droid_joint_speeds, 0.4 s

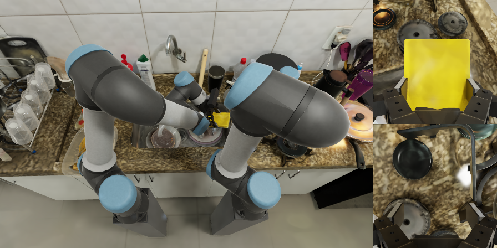R joints -218 -87 132 -134 -91 7, 390 -389 118, -3 0 -100, -70 -71 2, 76. L joints -226 -68 123 -166 -122 56, 380 -143 126, -19 -57 -80, -95 31 0, 65. Camera -177 18 998, 52 -1 -85, -2 -100 0

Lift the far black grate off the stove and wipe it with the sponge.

[-0.17, 0.14, -0.25, 0.12, -0.15, -1.70, 0.38, 0.00, 0.00, 0.00, 0.00, 0.00, 0.00, 0.70]
